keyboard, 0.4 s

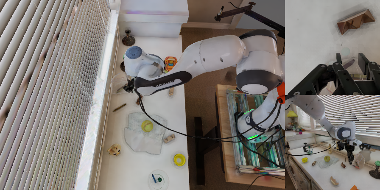R -49 936 513, -4 100 5, -71 0 -70, 36. Camera 989, 0 89 45, 100 0 0

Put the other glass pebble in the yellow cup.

> f15 w1
